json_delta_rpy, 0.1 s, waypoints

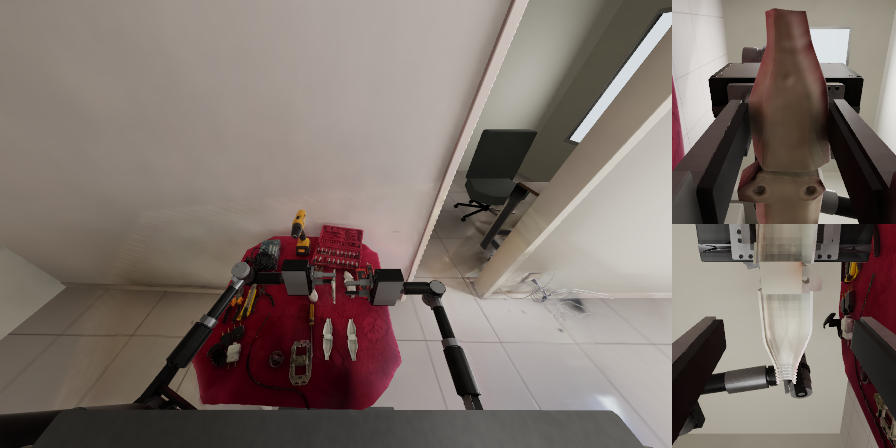R 491 -44 151, 0 100 0, 0 0 -100, 49. L 530 15 151, 0 -100 0, 0 0 100, 29. Base. Camera 139 1 718, 77 0 -63, 0 -100 0

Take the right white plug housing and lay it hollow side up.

{"right": {"position": {"x": 0.0, "y": -0.1, "z": 0.0}, "rotation": {"roll": -0.2, "pitch": 0.0, "yaw": 0.0}, "grip": 0.61}, "left": {"position": {"x": 0.0, "y": 0.0, "z": 0.1}, "rotation": {"roll": 0.4, "pitch": -0.1, "yaw": -0.1}, "grip": 0.00}, "base": {"forward": 0.0, "left": 0.0, "turn_left": -0.1}}
